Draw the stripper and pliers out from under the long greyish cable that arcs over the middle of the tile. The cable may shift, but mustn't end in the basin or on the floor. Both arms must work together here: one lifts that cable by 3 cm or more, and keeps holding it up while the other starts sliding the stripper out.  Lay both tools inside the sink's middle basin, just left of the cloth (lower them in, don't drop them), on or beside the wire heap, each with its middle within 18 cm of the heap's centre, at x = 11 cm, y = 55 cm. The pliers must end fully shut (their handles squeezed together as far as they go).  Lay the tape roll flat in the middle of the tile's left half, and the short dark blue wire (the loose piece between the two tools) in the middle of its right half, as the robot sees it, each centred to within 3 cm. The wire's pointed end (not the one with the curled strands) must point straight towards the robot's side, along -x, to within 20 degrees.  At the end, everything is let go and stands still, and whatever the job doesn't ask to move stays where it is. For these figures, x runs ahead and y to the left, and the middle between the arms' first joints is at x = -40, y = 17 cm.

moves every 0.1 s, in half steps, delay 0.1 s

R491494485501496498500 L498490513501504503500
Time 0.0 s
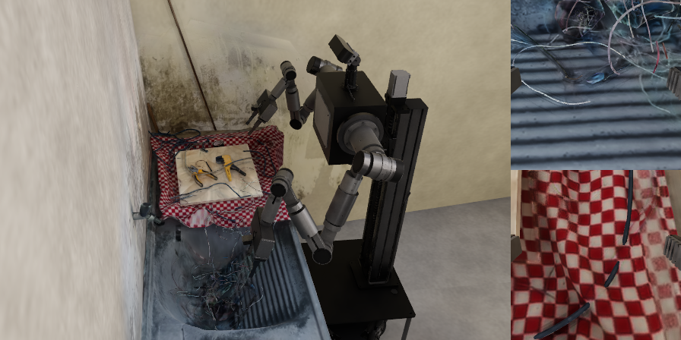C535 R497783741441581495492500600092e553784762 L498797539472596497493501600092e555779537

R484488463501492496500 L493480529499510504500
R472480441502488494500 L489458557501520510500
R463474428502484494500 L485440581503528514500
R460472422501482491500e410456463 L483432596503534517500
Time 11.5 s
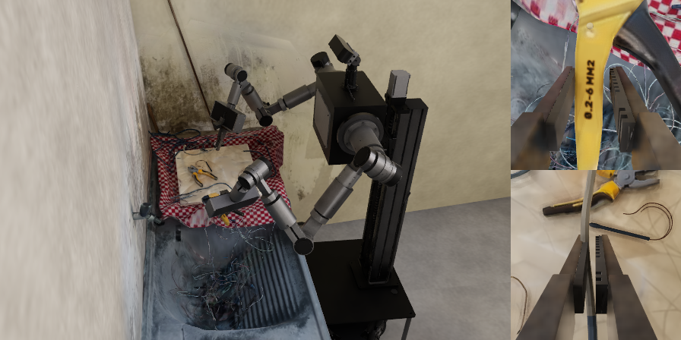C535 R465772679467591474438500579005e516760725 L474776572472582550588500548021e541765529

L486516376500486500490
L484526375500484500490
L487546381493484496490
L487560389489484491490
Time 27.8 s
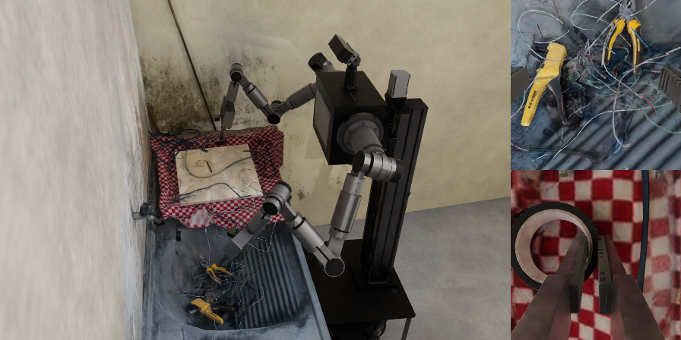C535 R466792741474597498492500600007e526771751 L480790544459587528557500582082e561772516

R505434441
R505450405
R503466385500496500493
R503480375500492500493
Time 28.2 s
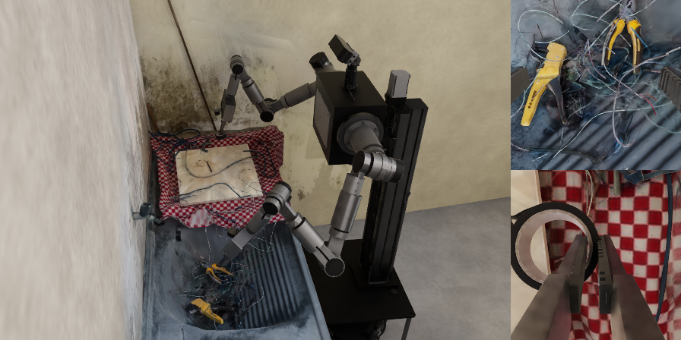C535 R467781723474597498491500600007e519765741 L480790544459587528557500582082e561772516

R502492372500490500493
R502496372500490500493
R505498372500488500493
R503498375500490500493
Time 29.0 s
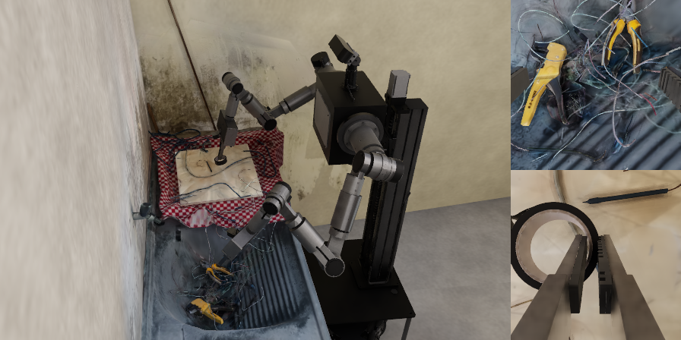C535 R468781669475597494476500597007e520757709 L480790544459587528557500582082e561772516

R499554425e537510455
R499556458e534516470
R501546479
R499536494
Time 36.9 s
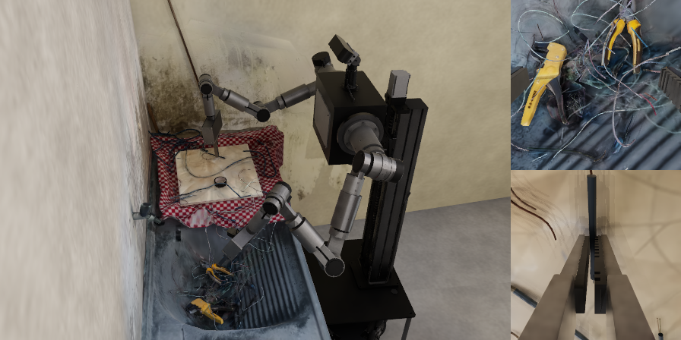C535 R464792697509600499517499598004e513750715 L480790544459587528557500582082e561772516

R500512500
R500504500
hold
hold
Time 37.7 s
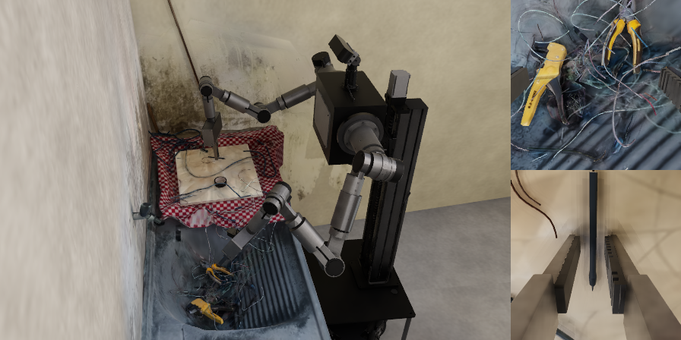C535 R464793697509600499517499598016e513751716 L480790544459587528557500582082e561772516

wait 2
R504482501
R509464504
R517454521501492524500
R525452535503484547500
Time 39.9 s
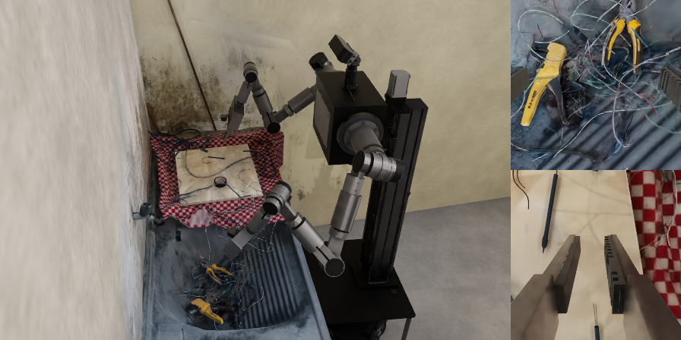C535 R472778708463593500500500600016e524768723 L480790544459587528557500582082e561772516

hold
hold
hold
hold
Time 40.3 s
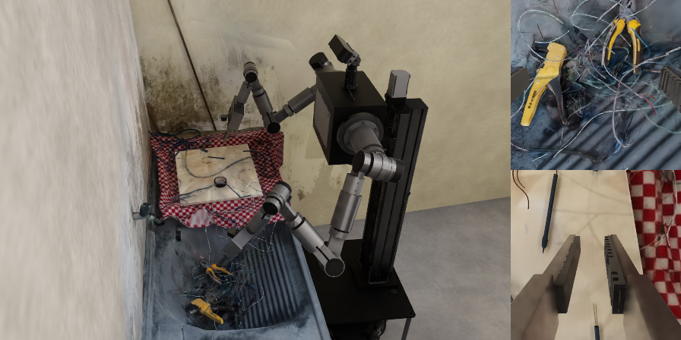C535 R472778708463593500500500600016e524768723 L480790544459587528557500582082e561772516

done
